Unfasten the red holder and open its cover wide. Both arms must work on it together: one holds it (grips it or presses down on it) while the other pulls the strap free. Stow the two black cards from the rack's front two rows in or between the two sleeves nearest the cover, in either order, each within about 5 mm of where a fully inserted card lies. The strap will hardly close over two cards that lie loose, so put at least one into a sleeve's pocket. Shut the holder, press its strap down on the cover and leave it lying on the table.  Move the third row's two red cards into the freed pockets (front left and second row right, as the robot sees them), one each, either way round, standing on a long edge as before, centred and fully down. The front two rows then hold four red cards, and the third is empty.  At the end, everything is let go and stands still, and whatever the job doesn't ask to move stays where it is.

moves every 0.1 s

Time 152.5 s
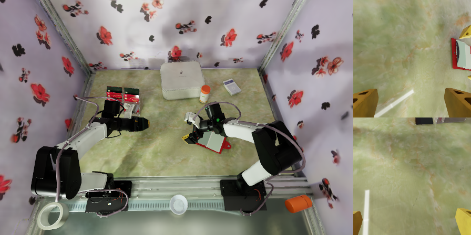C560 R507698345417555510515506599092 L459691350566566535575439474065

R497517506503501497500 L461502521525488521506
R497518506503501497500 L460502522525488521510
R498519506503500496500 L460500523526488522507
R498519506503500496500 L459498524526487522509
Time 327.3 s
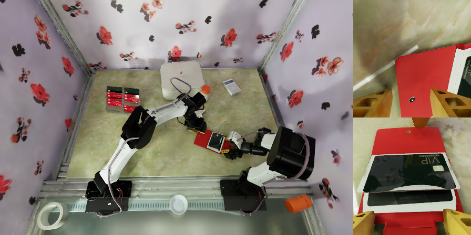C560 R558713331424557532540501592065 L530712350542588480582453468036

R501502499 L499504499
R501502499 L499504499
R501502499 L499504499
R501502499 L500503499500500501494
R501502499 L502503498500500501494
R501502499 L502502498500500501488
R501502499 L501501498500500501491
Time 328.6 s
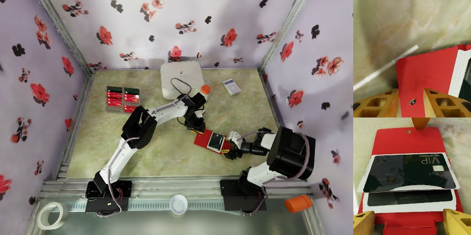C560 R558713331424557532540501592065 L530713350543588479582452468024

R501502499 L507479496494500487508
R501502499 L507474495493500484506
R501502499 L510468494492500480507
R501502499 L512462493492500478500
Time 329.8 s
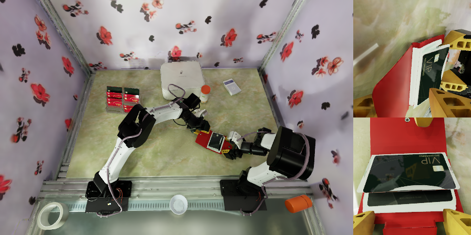C560 R558713331424557532540501592065 L538708347569564466562423483034

R501502499 L519457493501501487500
R501502499 L517460494501501488500
R501502499 L517463494501501488500
R501502499 L518463494501501488500
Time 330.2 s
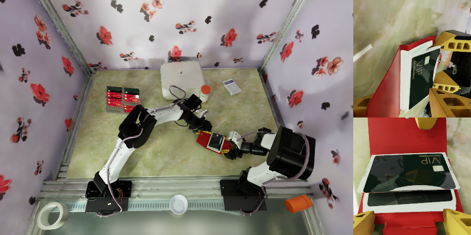C560 R558713331424557532540501592065 L541707346573559466558420485034

R501502499 L518464493501501488500
R501502499 L518465492501502488500
R501502499 L516466493501502489500
R501502499 L514465494502502490500
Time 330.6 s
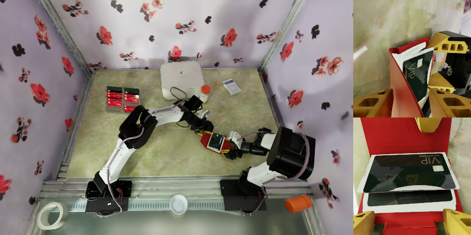C560 R558713331424557532540501592065 L543706345575556466555418486034

R501502499 L511467495502502491500
R501502499 L509468495502502492500
R501502499 L508468495502502493500
R501502499 L508469496502502493500
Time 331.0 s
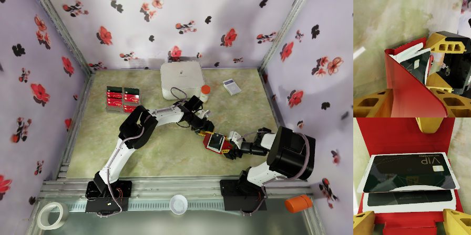C560 R558713331424557532540501592065 L544706345576555466554417486034

R501502499 L508469496502502493500
R501502499 L508471496502502494500
R501502499 L507474496502502494500
R501502498 L506482496502502495500
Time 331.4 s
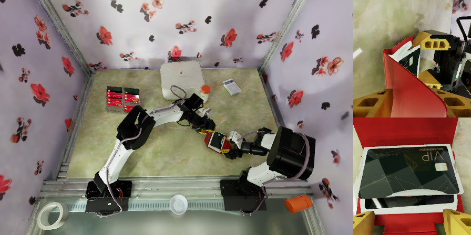C560 R558713331424556533540501591065 L545701345578553466551415485035

R501502498 L505491497501502497500
R500502498 L503499499
R500502498 L502503499
R501502498 L501503499
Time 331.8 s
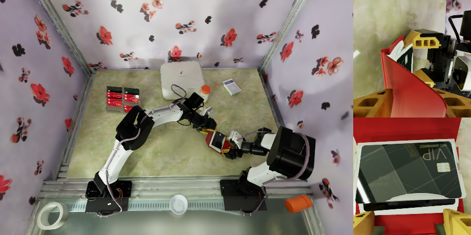C560 R558713331424556533541502591065 L546698344579551466549414484035

R501502498 L501503499
R500502498 L501503500
R500502498 L501503500
R500502498 L501503500
R501502498 L501504500
R500502498 L500505500
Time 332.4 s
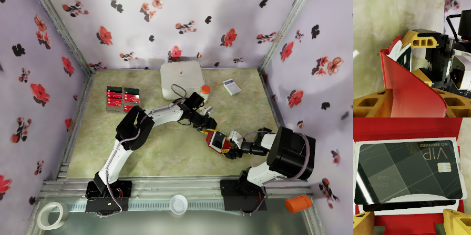C560 R558713331424556533541502591065 L546697344579551466548414484035

R500502498 L500506500
R500502498 L500506500
R500502498 L500506500
R500502498 L500506500
R500502498 L500506500
R500502498 L499505501500500501513
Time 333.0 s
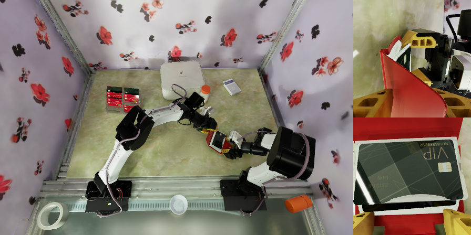C560 R558713331424556533541502591065 L546697344579550465548414483037

R500502498 L499503501500500501513
R500502498 L497505501500499501517
R500502497 L495506505499498502511
R500502497 L494508506499498502509
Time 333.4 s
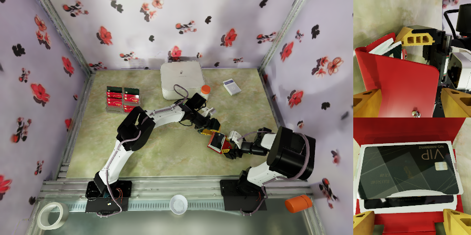C560 R559713331424557533541502591065 L548696342579550464546413482058

R500502497 L493510507499497502500
R500502497 L493511509500497502500
R500502497 L493511509500496502500
R499502497 L493511509499496502500
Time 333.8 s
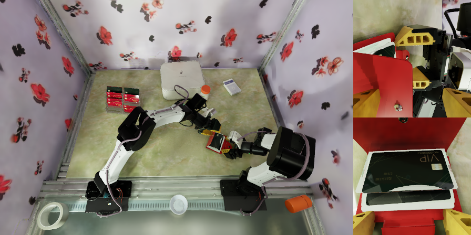C560 R559713332425557533541501591065 L548697342579549464546413481060

R499502497 L492511509499496503500
R499502497 L491512508499496503500
R499502497 L490512508498496504500
R499502497 L490511508498496504500
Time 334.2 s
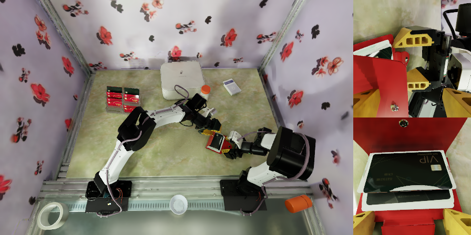C560 R559713332425557533541501591065 L549697342579549464545413481060

R499502497 L490512507498496504500
R499502497 L490511507498496504500
R499502497 L492510505498497503500
R499502497 L495506506499497502500
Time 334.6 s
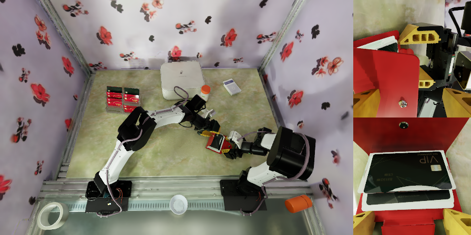C560 R559713332425557533541501591065 L547699341579550463547413482060

R499502497 L496503507
R499501497 L498502506
R499501497 L499501504
R499501497
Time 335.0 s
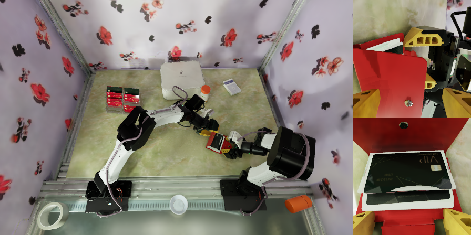C560 R559713332425557533541501591065 L547699343579550465548414484060

R499501497
R499501497
R499501497
R499501497 L496498500501501501500
R499501497 L492496501
R499501497 L489496501501501502494
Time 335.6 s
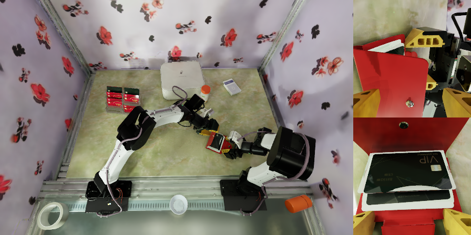C560 R559713332425557533541501591065 L546700343579551465548414484059

R499501497 L486495501501501503494
R499501497 L487497500502501505488
R499501497 L488498498503501506488
R499501497 L490498497504502506488
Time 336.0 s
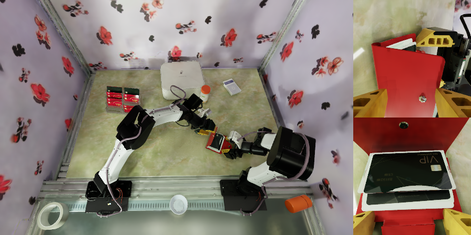C560 R559713332425557533541501591065 L543702344577555466553416484044

R499501497 L491497497505502506488
R499501497 L492496498505502506488
R499501497 L493495499505502506488
R499501497 L495491499504502504488
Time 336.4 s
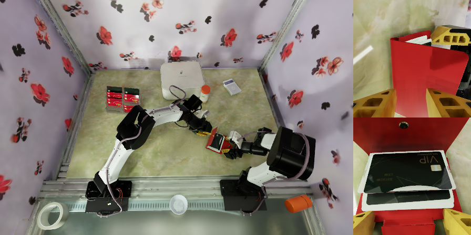C560 R559713332425557533541501591065 L540705344572561467558421482026

R499501497 L498487499504502502488
R499501497 L505486497504502501488
R499501497 L510485496504502501490
R499501497 L514485495504502501492
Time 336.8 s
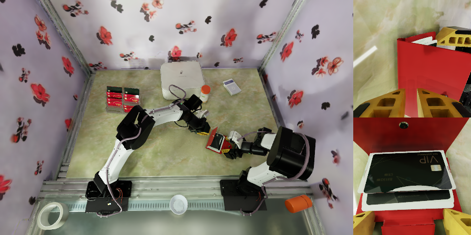C560 R559713332425557533541501591065 L540705345571563469561423481009

R499501497 L516487492504502502494
R499501497 L516493488503502504495
R499501497 L515498488501502505500
R499501497 L514501489501501506500
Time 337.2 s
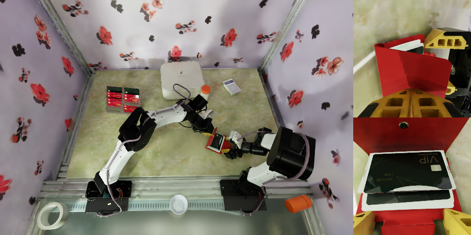C560 R559713332425557533541501591065 L545703343570565471561424477000

R499501497 L512502491501501507500
R499501497 L511503491501500507500
R499501497 L510502491500500506504
R499501497 L508502491500500506500
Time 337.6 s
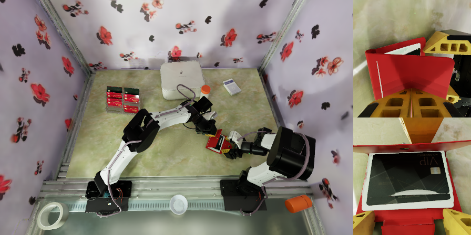C560 R559713332425557533541501591065 L548706342567569472565428476000

R499501497 L507502492500501505500
R499501497 L507502492500501504500
R499501497 L507503492
R499501497 L506501493
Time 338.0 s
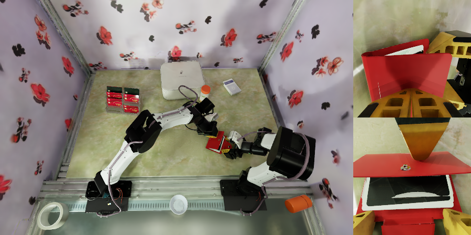C560 R559713332425557533541501591065 L550708341565571472567430475000

R499501497 L505499494
R499501497 L504496494
R499501497 L504495494
R499501497 L504495494
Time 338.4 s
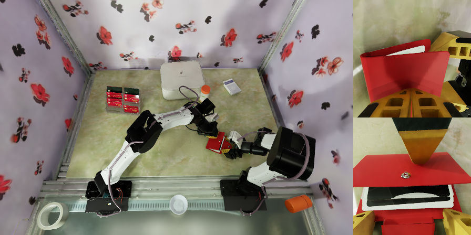C560 R559713332425557533541501591065 L550708341564571472567430475000

R499501497 L503495495
R499501497 L501498496
R499501497
R499501497
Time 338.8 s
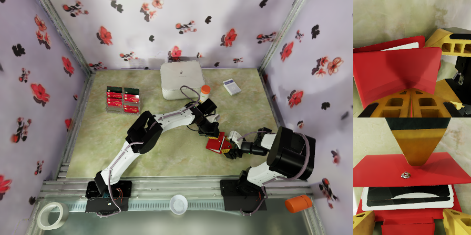C560 R559713332425557533541501591065 L551707339564572471567430475000

R499501497
R499501497
R499501497
R499501497 L498500502
R499501497 L495500503
R499501497 L495502503
R499501497 L495504503
R499501497 L496507501
R499501497 L497509500
R499501497 L499511499
R499501497 L500513498
R499501497 L499515499
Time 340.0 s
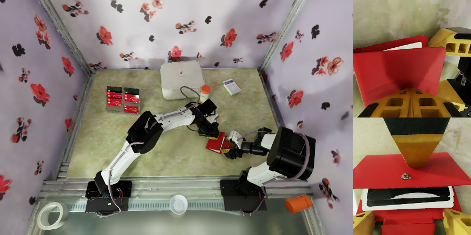C560 R559713332425557533541501591065 L551708339563572471568431475000

R499501497 L498516501
R499501497 L497515502
R499501497 L496516502
R499501497 L495517501
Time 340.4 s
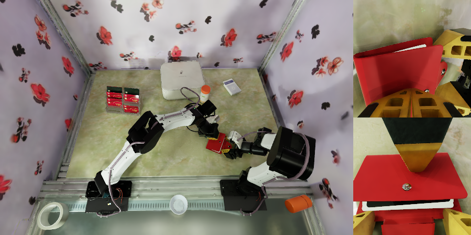C560 R559713332425557533541501591065 L551710340564572471567430475000

R499501497 L495516501
R499501497 L495515500
R499501497 L494515501
R499501497 L495515500
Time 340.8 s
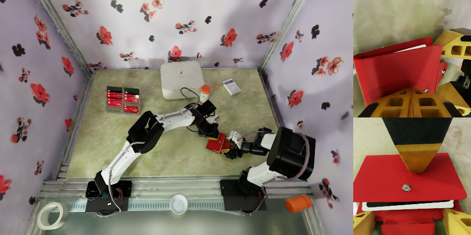C560 R559713332425557533541501591065 L551710340564571471567430475000

R499501497 L495515500
R499501497 L494515500
R499501497 L494515501
R499501497 L494515501
R499501497 L494515501
R499501497 L495515500
R499501497 L497515499
R499501497 L498514498
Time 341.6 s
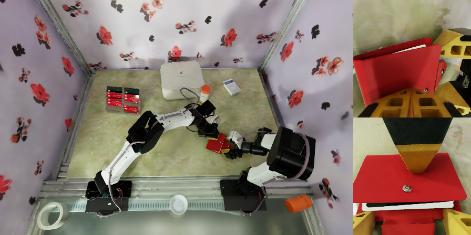C560 R559713332425557533541501591065 L551710340565570470565428475000

R499501497 L498514498
R499501497 L499514497
R499501497 L500514497
R499501497 L500514497
R499501497 L500514497
R499501497 L500514497
R499501497 L500514497
R499501497 L500514497
R499501497 L500514497
R499501497 L500514497
R499501497 L500514497
R499501497 L500514497
R499501497 L500514497
R502495498 L498515498
R504490498 L497515499
R510484495 L495516501
R514478493 L493517502
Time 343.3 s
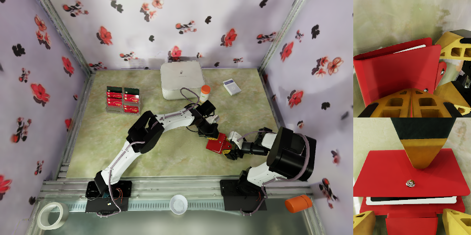C560 R560713330426560531539502592065 L551710340565570470565428476000

R516473494499501503494 L493517501
R513470497501501505494 L494516501
R508472499502501506500 L494516501501499503500
R504475501498505507500 L493517501501499503500
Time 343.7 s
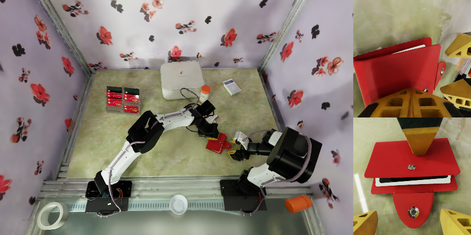C560 R565710327427563528540506591060 L551710340566569469565428476000

R502477504495510508500 L493517501501499503500
R502478507491516509494 L494516501502499503500
R502479509488520509494 L493516501502499504500
R502480509486522510494 L493516501502499504500
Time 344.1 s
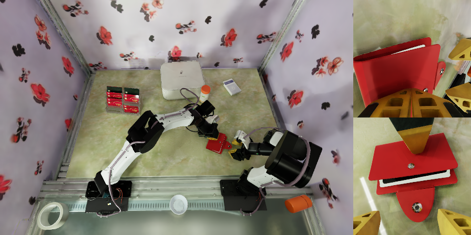C560 R566709326429565528547514587055 L551710340566568469564427476000

R501481509485523511500 L493516501502499504500
R500482507484523512500 L493516501502499504500
R499483507484523512500 L493516501502499504500
R499483507484523512495 L493517501502499504500
